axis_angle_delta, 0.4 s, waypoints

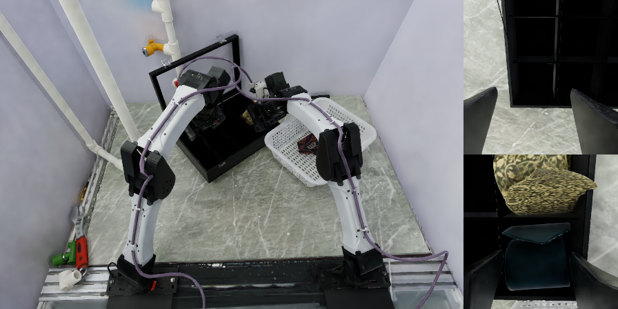R 539 -93 75, 46 34 -82, 59 -81 0, 73. L 423 132 186, 39 30 -87, 59 -81 -1, 80. Camera -141 32 851, 57 0 -82, -2 -100 -2

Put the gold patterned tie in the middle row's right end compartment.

right position: -0.1 0.0 -0.1; rotation: -0.62 0.78 -0.13 0.6; gripper: 3.3
left rotation: -0.93 -0.36 -0.06 0.1; gripper: 8.1
